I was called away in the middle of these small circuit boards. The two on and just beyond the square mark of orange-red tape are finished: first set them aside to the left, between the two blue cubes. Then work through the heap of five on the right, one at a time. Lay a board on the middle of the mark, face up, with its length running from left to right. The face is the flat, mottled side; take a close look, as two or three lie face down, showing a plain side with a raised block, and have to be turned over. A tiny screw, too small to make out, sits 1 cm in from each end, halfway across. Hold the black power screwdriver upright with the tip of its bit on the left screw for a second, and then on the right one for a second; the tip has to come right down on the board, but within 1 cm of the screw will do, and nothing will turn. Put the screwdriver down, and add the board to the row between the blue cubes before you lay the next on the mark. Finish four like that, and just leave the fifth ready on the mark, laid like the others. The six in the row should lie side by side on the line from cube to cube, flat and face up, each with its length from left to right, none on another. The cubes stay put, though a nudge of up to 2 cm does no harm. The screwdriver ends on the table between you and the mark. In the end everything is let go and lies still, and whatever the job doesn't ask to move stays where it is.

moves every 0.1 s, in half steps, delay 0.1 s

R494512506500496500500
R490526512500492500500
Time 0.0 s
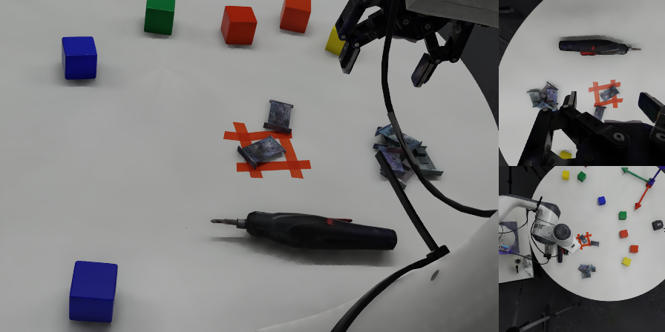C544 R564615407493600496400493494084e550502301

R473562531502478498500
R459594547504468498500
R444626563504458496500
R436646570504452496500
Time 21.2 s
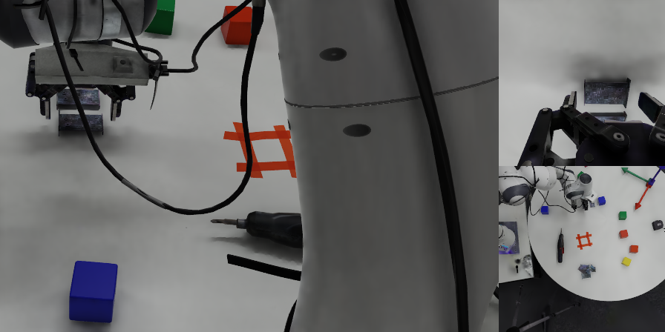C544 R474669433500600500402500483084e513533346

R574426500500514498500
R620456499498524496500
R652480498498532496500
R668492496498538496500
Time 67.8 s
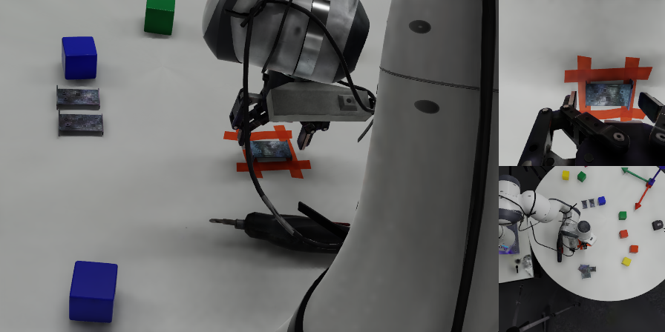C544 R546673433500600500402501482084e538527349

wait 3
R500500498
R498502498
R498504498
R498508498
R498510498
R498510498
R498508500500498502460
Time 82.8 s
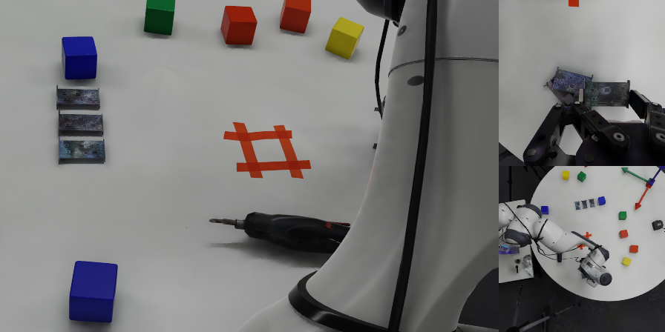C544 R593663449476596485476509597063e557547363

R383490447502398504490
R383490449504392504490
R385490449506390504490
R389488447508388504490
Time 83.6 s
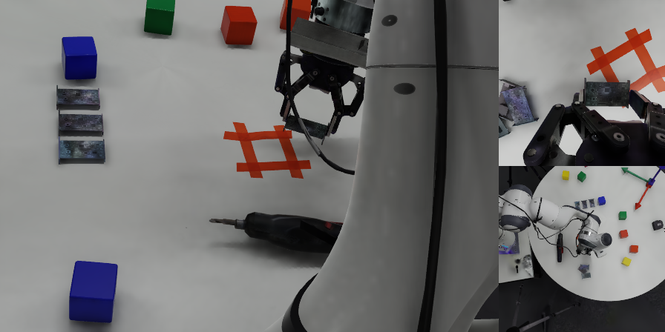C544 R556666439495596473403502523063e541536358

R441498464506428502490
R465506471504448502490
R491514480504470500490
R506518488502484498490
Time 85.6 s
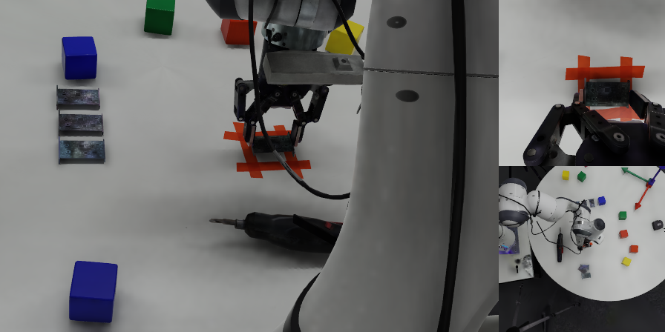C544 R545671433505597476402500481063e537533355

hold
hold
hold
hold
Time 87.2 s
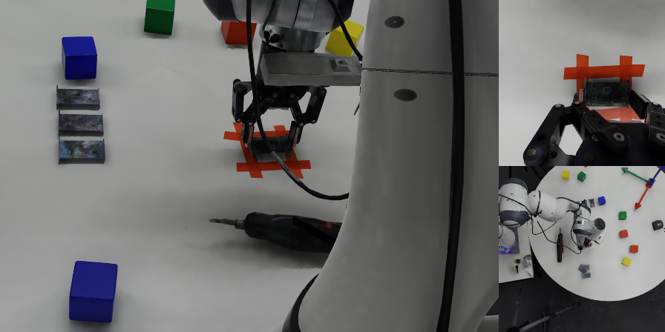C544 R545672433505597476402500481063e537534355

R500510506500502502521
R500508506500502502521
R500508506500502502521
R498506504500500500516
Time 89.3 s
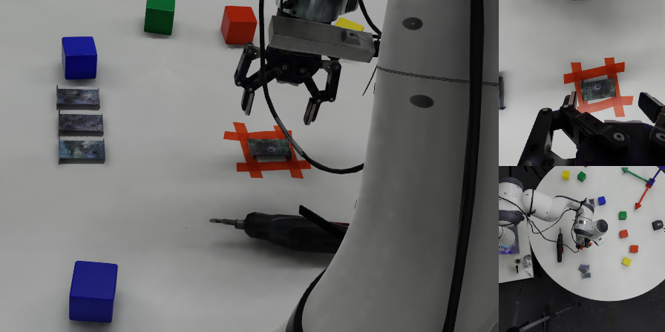C544 R544659432495596472400496504084e539528351

R521484383475596519500
R517482380475598519500
R513476380475600519500
R509472378473600519500
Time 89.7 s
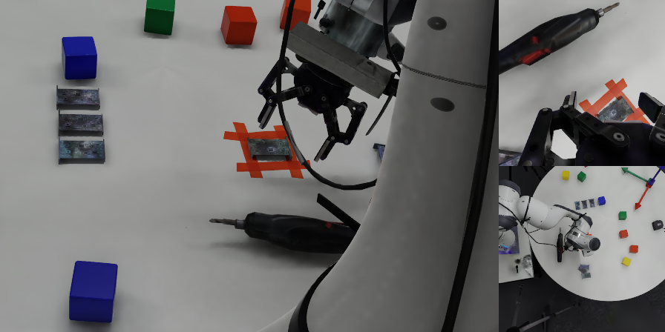C544 R548660419471591470415490552084e545524347

R507470378473600521500
R505470378475600521500
R505470380475600521500
R505474390480590517500
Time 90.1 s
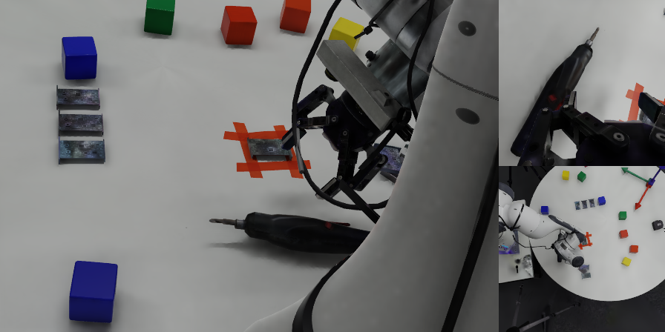C544 R550659405447583480454492588084e550519341

R505478402482580514500
R498494424488558508500
R495506444492538504500
R493512462494522502500
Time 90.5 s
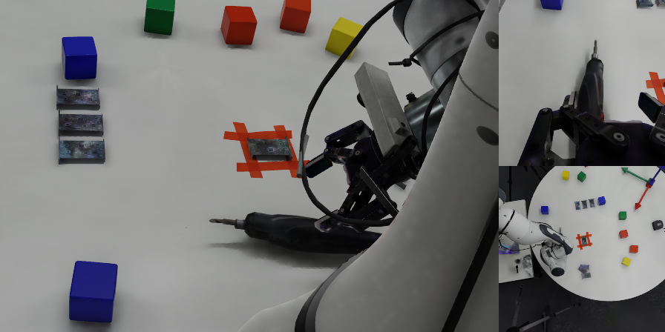C544 R552658394436577495490498600084e554514334

R493514474496512500500
R496510482498506500500
R498506484
R500506484
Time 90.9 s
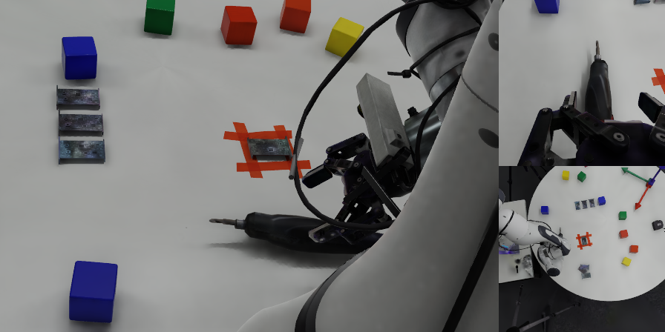C544 R551659392435576498497500600084e554514333

R500506484
R500506484
R500506484
R500504486
R500500490
R498498496
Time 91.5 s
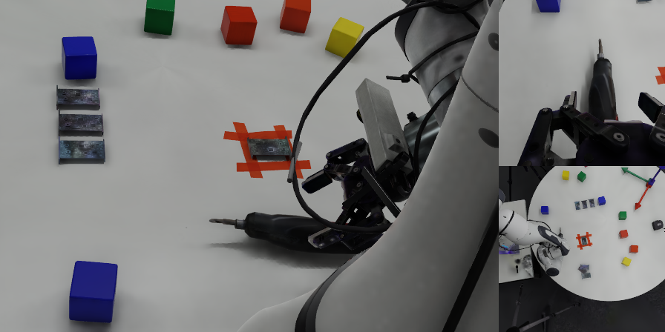C544 R551660390435576498497501600084e554514333

R498496500
R498494502
R498494502
R498494500
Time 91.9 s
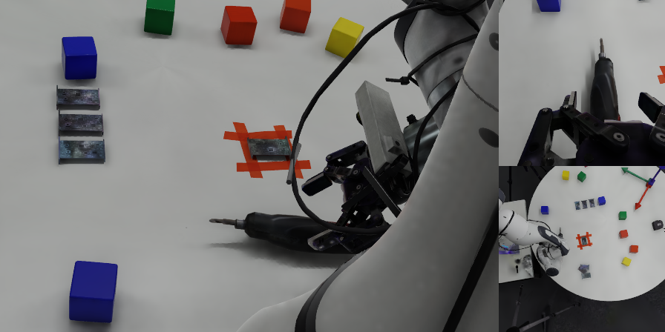C544 R551661390435576498498501600084e554514333

R500494500
R500496500
hold
hold
hold
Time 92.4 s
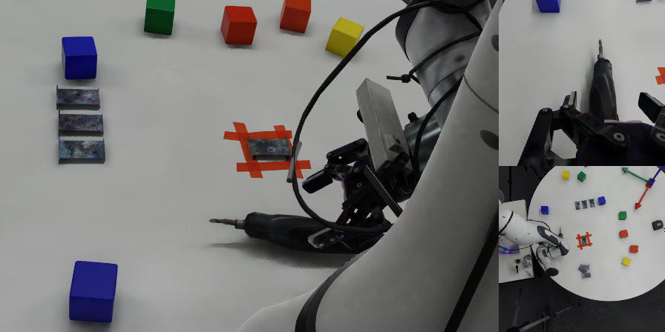C544 R551660390435576498498500600084e554513332

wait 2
R500506500
R500512500
R500526502500500506500
R500542504500500508500
R502556504498500512500
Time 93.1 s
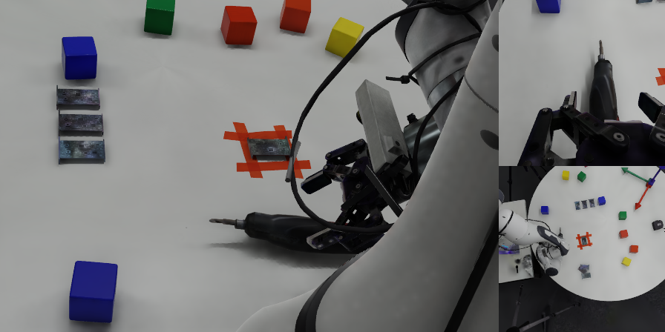C544 R551661390435576499498499600084e554514333

R504566506498498514500
R504558512498498514500
R504548516498498512500
R502532518498498508460
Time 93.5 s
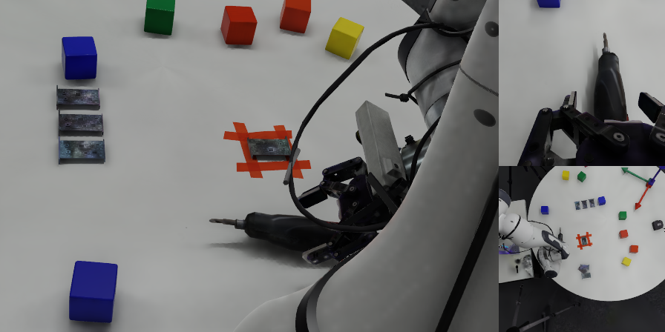C544 R551667389432573500498499600084e556518338

R502520516498498506460
R500512516498498506460
R500508514498498506460
R500508512498498506460
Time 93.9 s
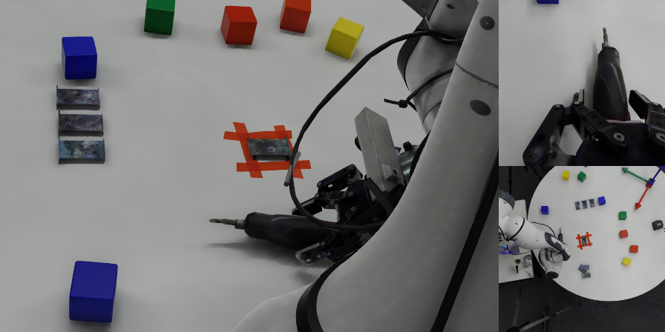C544 R551669389431572499498499600060e557520341

R500510510498498504460
R502512508498500504460
R504512506498500502460
R504512504498500500460
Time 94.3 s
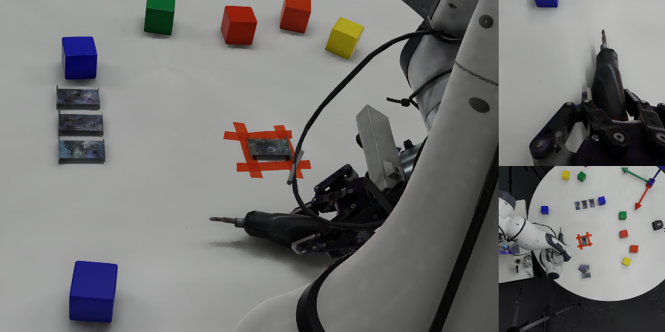C544 R551669390429570499498499600043e557521342

R504512502498498498460
R504512502
R504512500
R504512498
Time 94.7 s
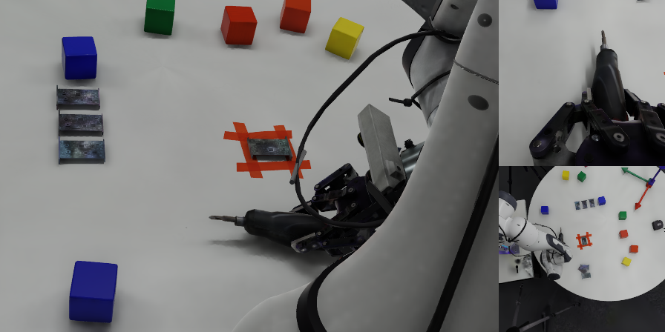C544 R551669391428569499498499600043e558521342

R504512498
R504498496
R504484496
R504446496
R504410496498500494490
R500386504500500482490
R490368514503500474490
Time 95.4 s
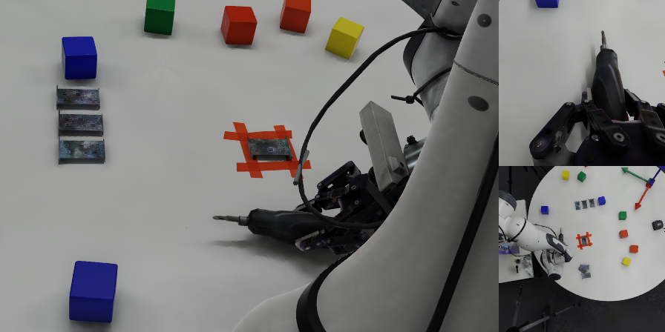C544 R552667391429571497496500600043e557520341

R477376527507500458490
R469390531507498444490
R463406533510498436490
R461416535510498432490
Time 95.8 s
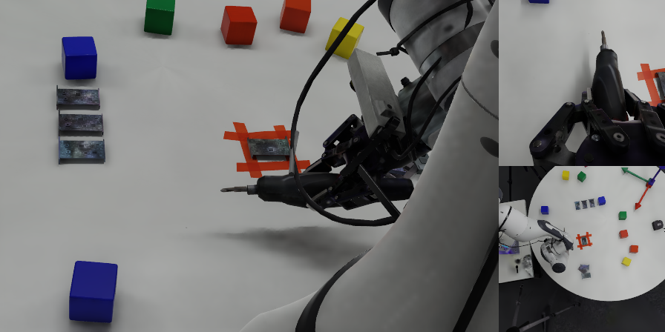C544 R553656400447585496494500600043e551512330

R463422537512498430490
R469424539514500430490
R473424541516500432490
R477426543518500434490
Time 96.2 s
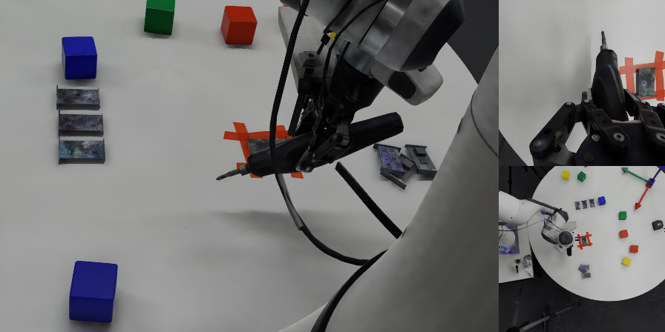C544 R549649408483599497489501599043e545508322

R479426547518498434490
R481424556518498434490
R480422562516498432490
R482424566514498430490
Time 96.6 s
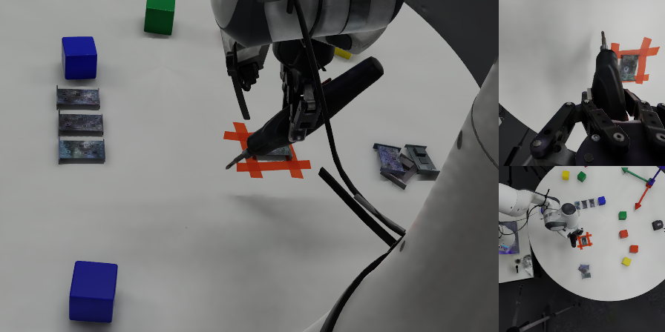C544 R545641417524597504485500599043e541508321

R484428572514498430490
R484430576514498428490
R486436572514498434490
R486440568514498438490
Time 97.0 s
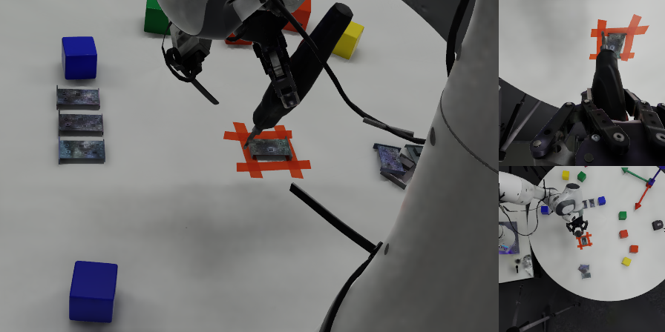C544 R543635425552585508483501599043e535510326

R493458552511498454490
R497470540511500468490
R503478524508500482490
R506476514508500490490
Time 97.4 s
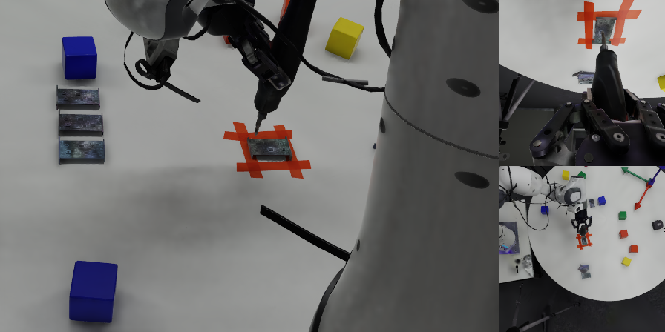C544 R541635431569571511482503598043e527516333

R506468508506500492490
R506460506506500494490
R506456504506500496490
R504456502508500496490
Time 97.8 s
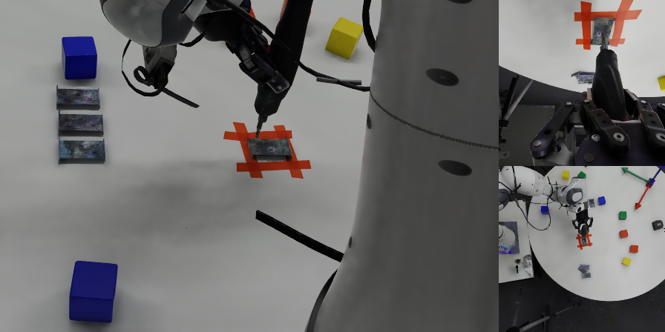C544 R541637432571570511483503598043e526518335

R504456502506500496490
R504458500506498496490
R504460498506498496490
R502468494
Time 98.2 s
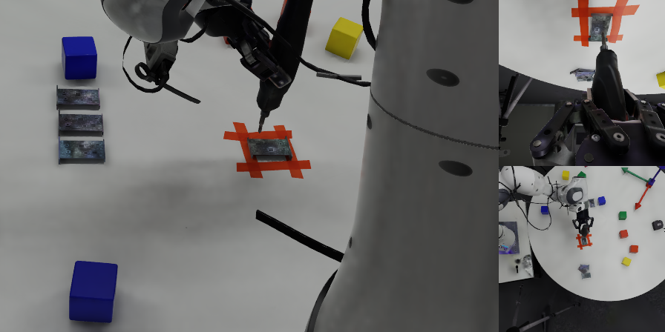C544 R542635434572569512483502598043e526518335

R500478492
R500492488
R502502488
R504506490
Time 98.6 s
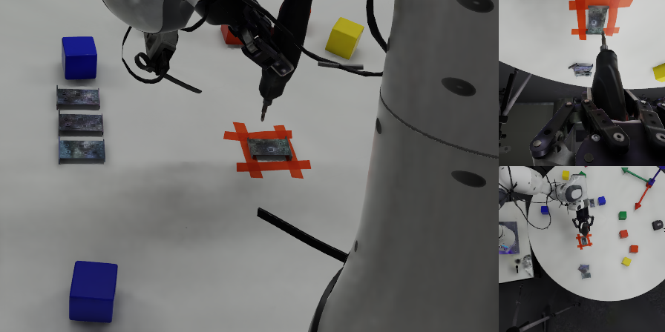C544 R541630433572568513482500598043e527516333

R502506496
R500504502
R498502504
R498502506
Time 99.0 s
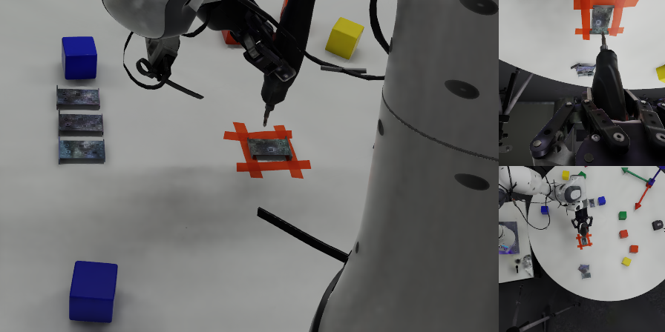C544 R542631432572568513482500598043e527516332

R498502506
R498502506
R498502504
R498502504
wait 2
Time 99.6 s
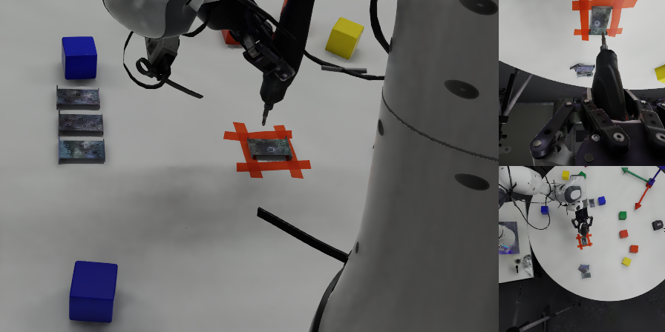C544 R542631432572568513482500598043e527516333

hold
R500504502
R500508502
R502520502
R502534500
R504544500
R504552498
R504546500
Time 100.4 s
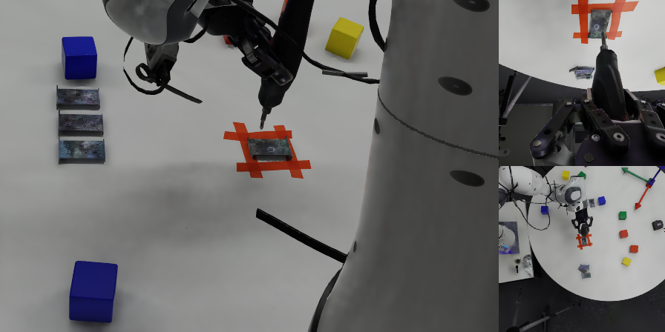C544 R542635432572568514482500598043e526517334

R502536500
R502524502
R502514502
R502508502
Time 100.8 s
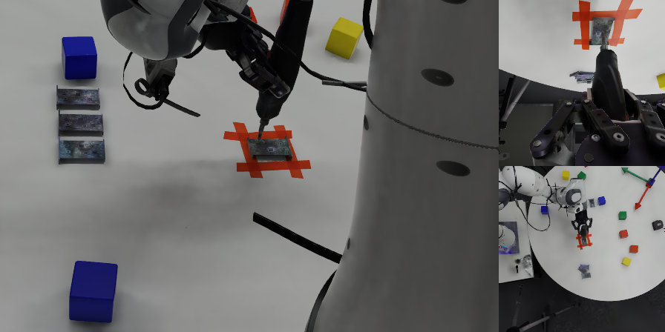C544 R542639432572568513482500598043e525518336

R502506502
R502506502
R502506502
R502506502
R500506502
R500510502
R500510504
R500516504
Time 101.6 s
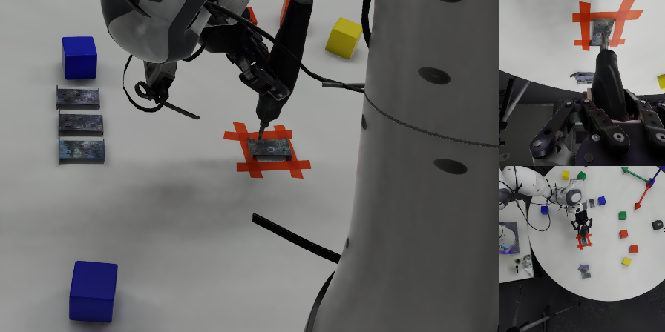C544 R542640432572568513482500598043e525519336

R500520504
R500520504
R500518504
R500510506
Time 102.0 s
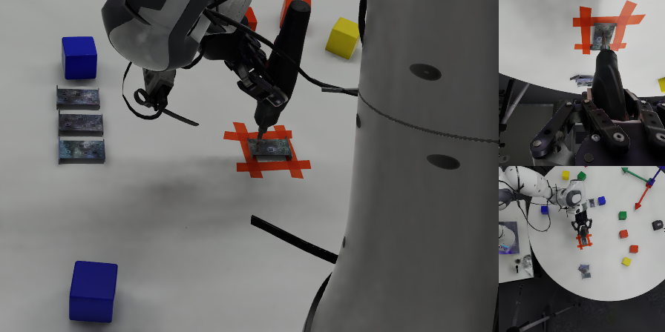C544 R542642432572568513482500598043e524519337

R500508506
R500508506
R500508506
R500508506
R500508504
R500508504
R500508502
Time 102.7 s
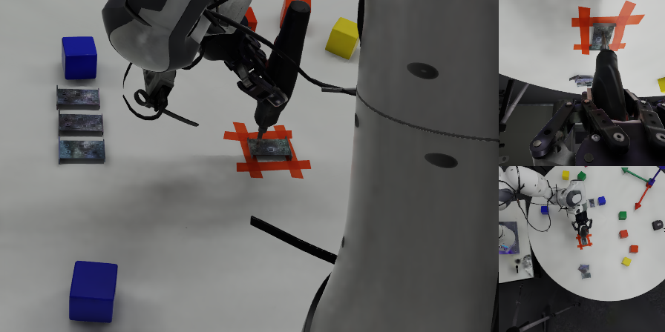C544 R542642432572568514482500598043e524520338

R500508502
R500508500
R500506500
R500506498
R500506498
R500506498
R500506498
R500506498
R500506498
R500506498
R500506498
R500506498
R500506498
R500506498
R500506498
R500506498
R500506498
R500506498
R500506498
R500506498
R500506498
R500506498
R500506498
R500498498
R500490498
R500470498
R500448498
R500436496
R502426494
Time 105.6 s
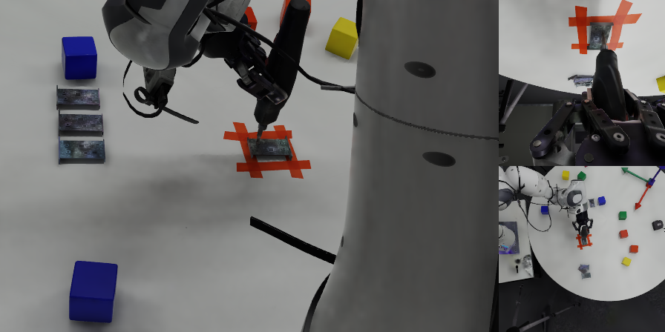C544 R542642434572568514482499598043e524520338

R518434490
R532444489
R552458489
R564468490
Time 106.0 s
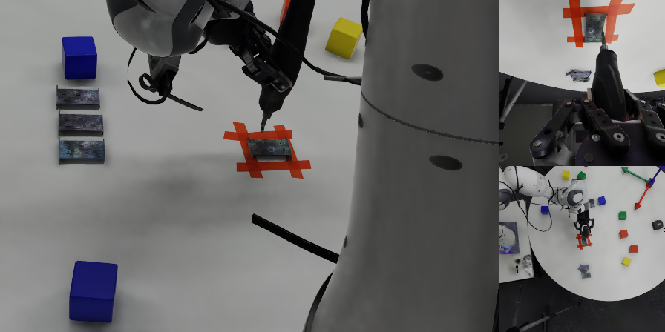C544 R545638436572568514483498598043e525519337

R556472491
R544474491
R524474487496496502490
R508474484496496502490
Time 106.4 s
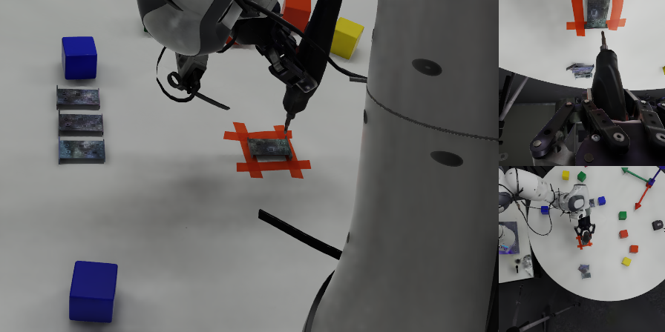C544 R552638437573568513484499599043e527519338

R500472484496494502490
R498472484496494502490
R500472482496496502490
R500472482
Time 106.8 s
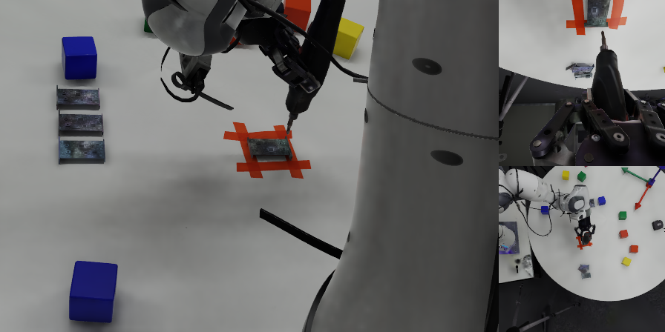C544 R553638437572568513484499599043e528519338

R500472482
R500474484
R500486488
R500498490
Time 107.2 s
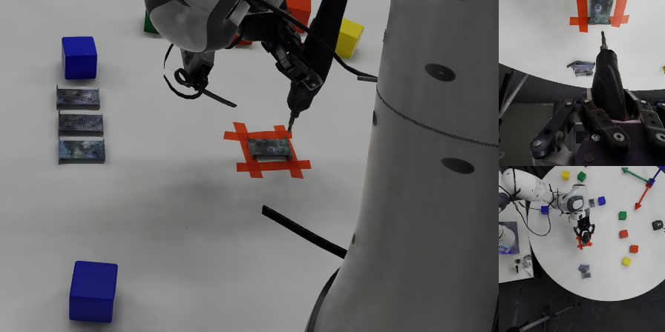C544 R553635435572569513482500598043e529517336

R500518494
R498534500
R498536504
R496536508
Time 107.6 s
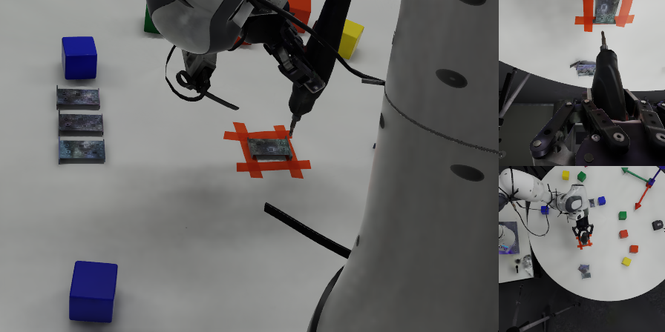C544 R553636433571569512482501598043e529516334

R498530512
R498526514
R498522516
R498520516
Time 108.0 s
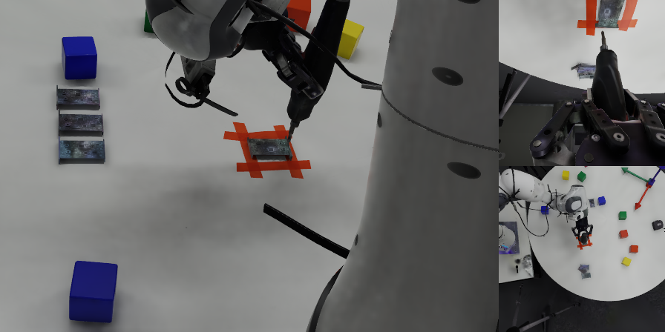C544 R553638433571569512482502598043e529517335

R500516516
R500510516
R500504516
R500498512
